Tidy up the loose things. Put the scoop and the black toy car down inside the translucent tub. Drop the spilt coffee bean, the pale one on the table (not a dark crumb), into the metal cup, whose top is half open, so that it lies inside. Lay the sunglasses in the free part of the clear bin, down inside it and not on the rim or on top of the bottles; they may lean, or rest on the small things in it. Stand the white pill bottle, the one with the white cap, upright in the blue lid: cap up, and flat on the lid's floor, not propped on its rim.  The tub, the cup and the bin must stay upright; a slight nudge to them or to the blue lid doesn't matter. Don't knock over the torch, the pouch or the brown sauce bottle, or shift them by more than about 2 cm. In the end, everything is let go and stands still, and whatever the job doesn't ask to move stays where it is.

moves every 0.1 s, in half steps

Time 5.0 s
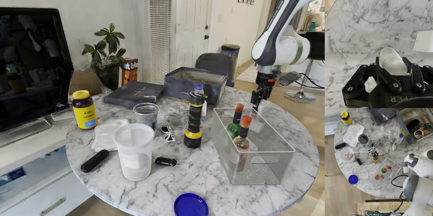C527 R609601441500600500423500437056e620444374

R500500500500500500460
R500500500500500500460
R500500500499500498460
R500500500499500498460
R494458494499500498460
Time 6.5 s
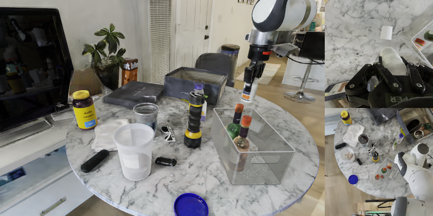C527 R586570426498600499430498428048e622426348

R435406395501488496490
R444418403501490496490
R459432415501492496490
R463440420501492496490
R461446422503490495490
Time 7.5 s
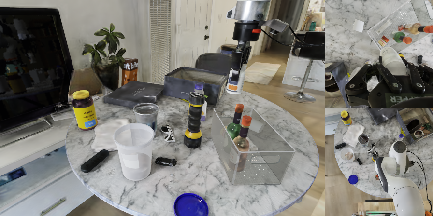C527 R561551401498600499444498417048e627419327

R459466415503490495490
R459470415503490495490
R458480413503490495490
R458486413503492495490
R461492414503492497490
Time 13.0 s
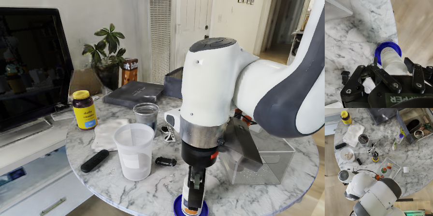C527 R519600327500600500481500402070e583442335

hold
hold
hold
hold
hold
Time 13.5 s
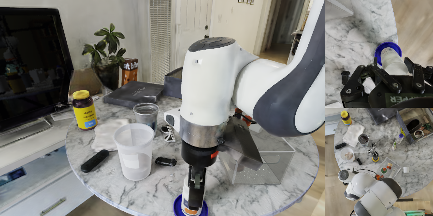C527 R519600327501600500482500402070e584441335

hold
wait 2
R499456498
R499412498
R492370503
R493346511
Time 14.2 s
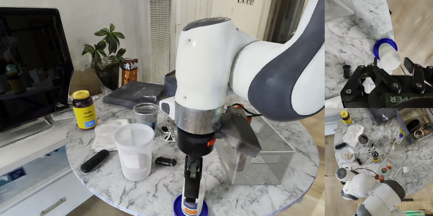C527 R516590326501600498481498402070e589437334

R492342526
R490348539
R487398561504500501460
R477442577503500501460
R470480582501500502460
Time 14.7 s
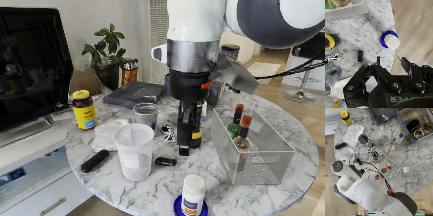C527 R512567335500600500482500402052e602427331

R467522578498502501463
R465548577498502501472
R461568572498502501482
R463586565500500500492
R461600559
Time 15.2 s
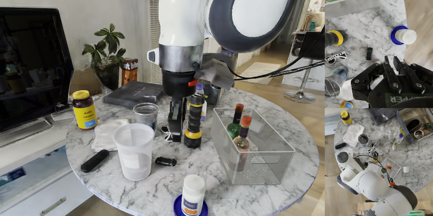C527 R509573347501600499480499402020e597432337

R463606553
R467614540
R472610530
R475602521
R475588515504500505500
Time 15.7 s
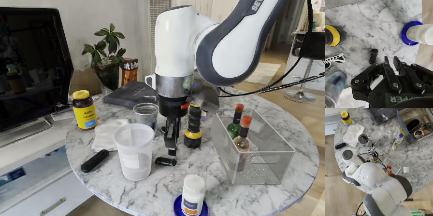C527 R507590353502600498481498402020e588441345

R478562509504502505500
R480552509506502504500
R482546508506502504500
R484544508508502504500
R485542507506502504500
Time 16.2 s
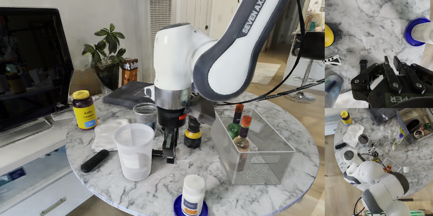C527 R506596354501600497481498402020e584446347

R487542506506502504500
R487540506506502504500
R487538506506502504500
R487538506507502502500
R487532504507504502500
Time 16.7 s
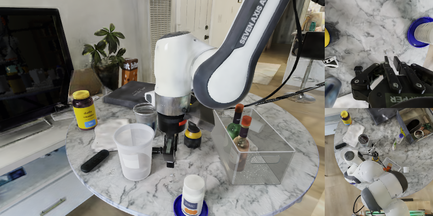C527 R506600354501600497482498402020e582449347

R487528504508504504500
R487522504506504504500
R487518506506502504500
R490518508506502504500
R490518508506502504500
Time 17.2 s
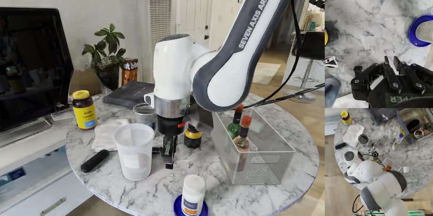C527 R505602354500600498481498402020e581450347

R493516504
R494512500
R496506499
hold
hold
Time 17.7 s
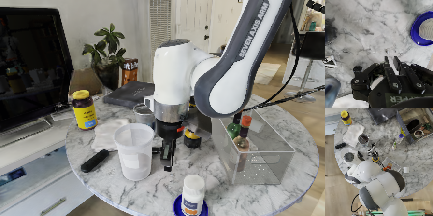C527 R504604354499600500480500402020e579451347

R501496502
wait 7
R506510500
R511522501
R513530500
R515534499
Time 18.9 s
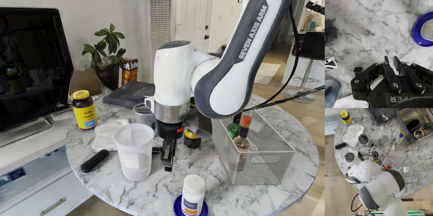C527 R505605355499600500480500402020e579452347

R511534496
R509530495
R507522496
R505520496
R505522496
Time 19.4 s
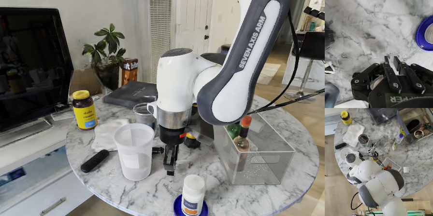C527 R506609355499600500481500402020e578454348

R505522496
R503518497
R503514497
R501510497
R499508498
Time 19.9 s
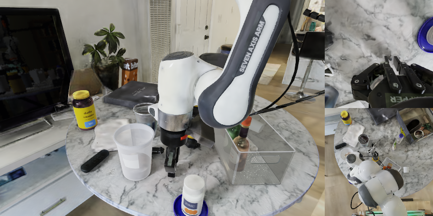C527 R507611355499600500481500402020e577455348

R499508496
R499508496
R501508496
R501506497
hold
hold
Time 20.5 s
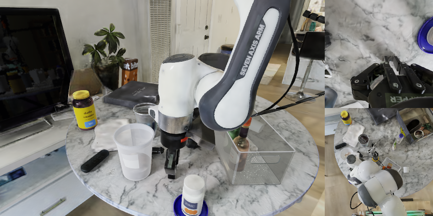C527 R507612354499600500480500402020e576456347

hold
R498498501499500498480
R498498501499500498480
R498498501499500498483
R498498501499500498493
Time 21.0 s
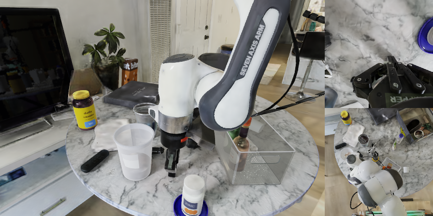C527 R507612355499600500480500402006e576456347

R500498500499500498495
R500498500499500498495
R502498499499500498495
hold
hold
hold
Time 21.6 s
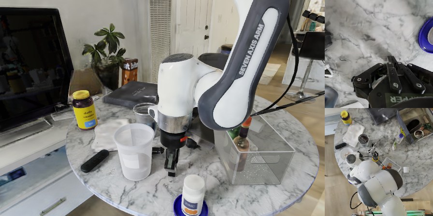C527 R507612355500600500480500402006e576455347

hold
R502454499
R503410501
R506372519500508500495
R512348536501514502495
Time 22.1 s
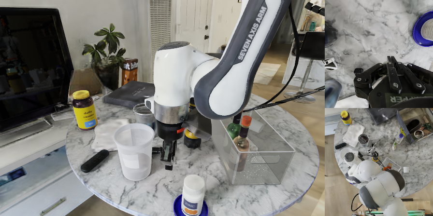C527 R504602356500600500478500402006e580451347

R518350561501528502495
R519364576503538501495
R514392580503544501495
R506416574501548502495
R494436571501550502495
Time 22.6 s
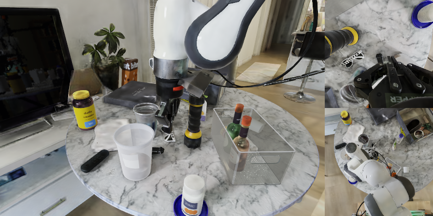C527 R504580370499600502456502410006e590439345

R483446575501552502495
R474454580503554503495
R471458583503556503495
R467464585503556503495
R462470582501556504495
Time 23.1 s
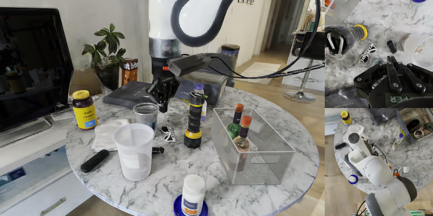C527 R500571385498600505429502430006e591439346

R456480582501554504495
R450490584502554506495
R447504587502552506495
R445514588501550504495
R448532583501544504495
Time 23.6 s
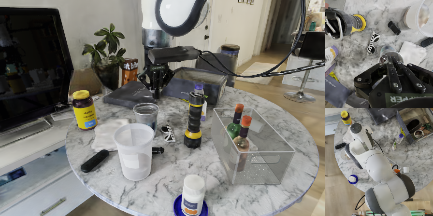C527 R493567400497600508410501456006e588444349

R451542573501536504495
R457546561501530504495
R462544551501524502495
R468536542501520502495
R475526532501516502495
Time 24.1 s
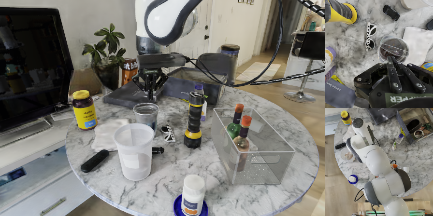C527 R488573410497600509404499471006e582452353

R479524526501512502495
R485524520500510500495
R487524517500508500495
R490522514500508500495
R491522511
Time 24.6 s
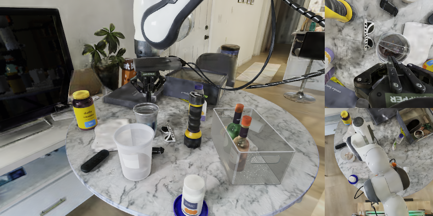C527 R486576412497600509403499475006e580456354

R493524511
R493524511
R492520509
R492514509
R494510508
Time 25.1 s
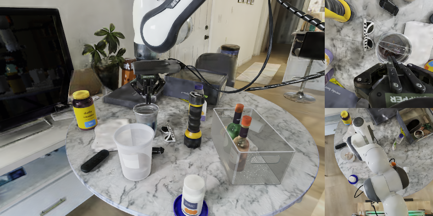C527 R486578412497600508403499476006e579457354

R494508508
R494508508
R496508508
R496508506
R497506503
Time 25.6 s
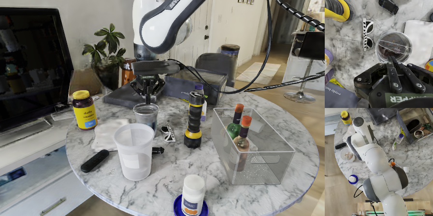C527 R485579413497600509403499477006e578458354

R497504503
hold
hold
hold
hold
hold
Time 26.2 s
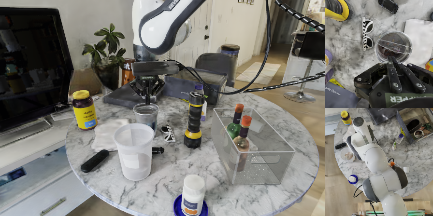C527 R485579413497600509403499477006e578459354

R500498500501500502514
R499498498501500502509
R501500497500500500508
R503500497
R503500497
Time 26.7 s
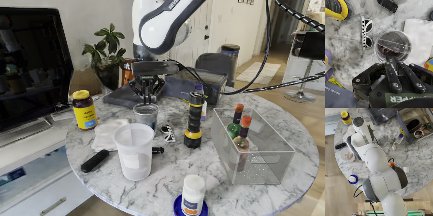C527 R485579414497600509403499477014e578459354

R503500497
R503500497
R503500497
R503500497
R503500497
R503500497
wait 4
R507468502499508503500
R511440503499518503500
R522424508497532505500
R536420513497544505500
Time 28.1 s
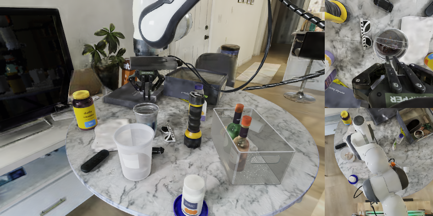C527 R485574415495599509401496487014e579456353

R549434515496550506500
R556450517496554506500
R558470516494556506500
R558482516494556506500
R554494516494556506500
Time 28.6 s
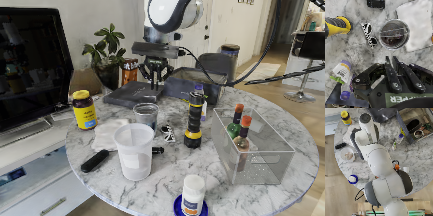C527 R493567419495600507403493521014e584449352

R547500516496556508500
R540508514496556508500
R538514513497556509500
R532520508497556509500
R530524507497556509500
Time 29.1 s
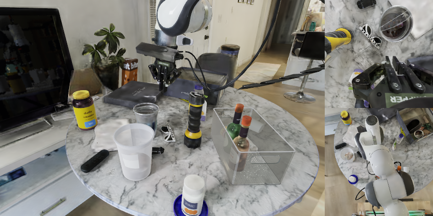C527 R501571422493600506417491554014e585448352

R525528504496556508500
R520530502494556508500
R515534501494556508540
R511538501497556509540
R506544500496554508540
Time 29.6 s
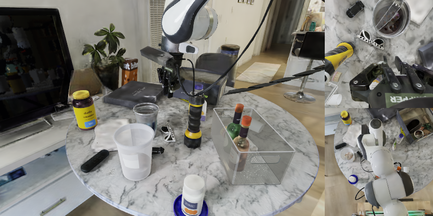C527 R505576422491599504442491581031e585448351

R504546499496554508540
R499548496496554508533
R497548497496554508524
R496550495496554508516
R494550494496556506506
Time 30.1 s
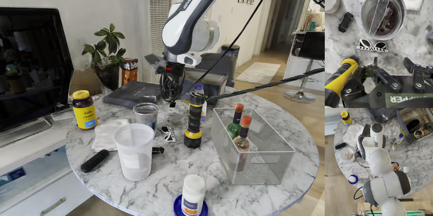C527 R506584420489599503473494596069e582451351

R493554492496556506500
R491556492496556506500
R489558493496554506500
R488558496496550506500
R487548500497538505500
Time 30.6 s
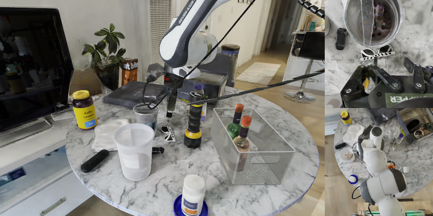C527 R506594417487599503507498600069e578456350

R487542504499530504500
R484534509499522504500
R482530510501518504500
R480528511501514504500
R480528511501512504500
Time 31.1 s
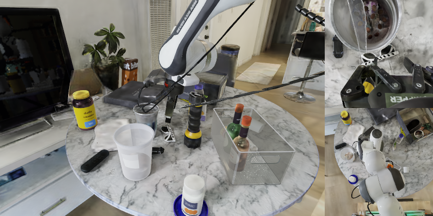C527 R506599416486599503520500598069e576459350

R480528509501512504500
R478528509501510504500
R478524509501508504500
R478518511501506504500
R480512511
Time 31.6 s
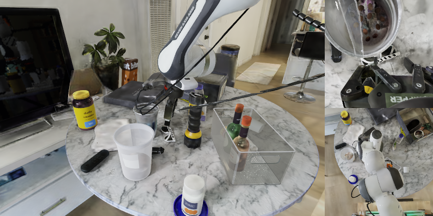C527 R506602416486599503525501597069e574461351

R480508511
R482508510
R482508510
R484508508
R489506506
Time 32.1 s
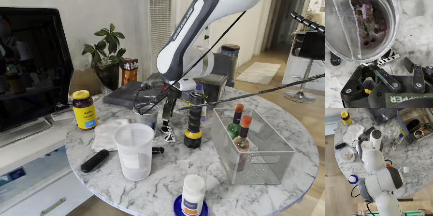C527 R504603417485599503526500597069e574462351

R492504503
R496502499
hold
hold
hold
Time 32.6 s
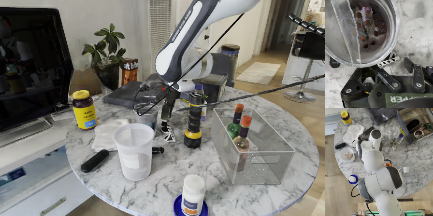C527 R503603417485599504526500597069e573464351

hold
R504498499
R504498499
R504498499
R504498499
hold
R500512500
R497524499
R496532499
R494536502
R491536505
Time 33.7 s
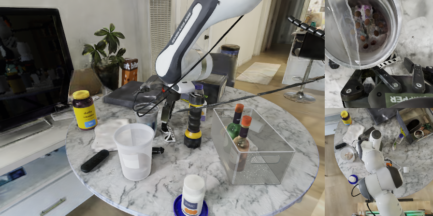C527 R503605417485599503526501597069e573465352

R492540503
R494542502
R492538503
R489530506
R487524506
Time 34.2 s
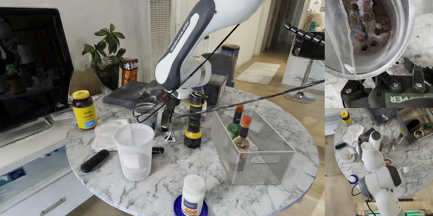C527 R503610417485599503526501596069e572468353

R490518508
R491514505
R494510506
R494508506
R494506506
R493506504
